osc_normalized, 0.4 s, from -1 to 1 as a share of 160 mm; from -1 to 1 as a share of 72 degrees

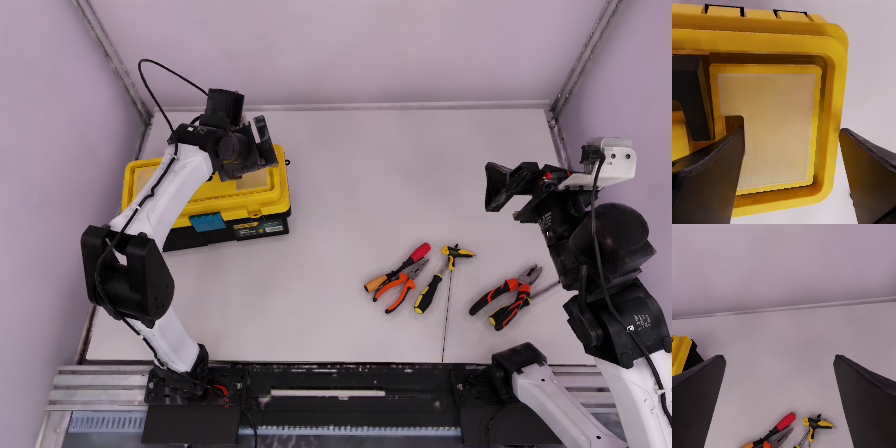R 233 -256 426, 99 11 -1, 11 -97 -21, 89. L 421 195 192, 60 -10 -80, 17 -95 25, 74. Camera -172 -7 975, 50 3 -87, 1 -100 -3

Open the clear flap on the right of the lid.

[0.000, 0.000, 0.000, 0.000, 0.000, 0.000, -1.00, 0.017, -0.019, 0.129, 0.006, -0.003, 0.005, -0.68]
